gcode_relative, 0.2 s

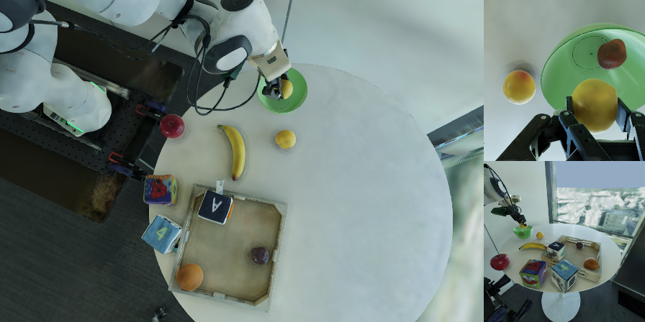R 560 259 119, 39 3 -92, -8 100 0, 49. Camera 610 -154 977, -8 19 -98, 92 40 0

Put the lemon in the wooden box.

G91 G1 X0.0 Y-31.5 Z13.3 A0.0 B1.1 C-2.8 S9.3
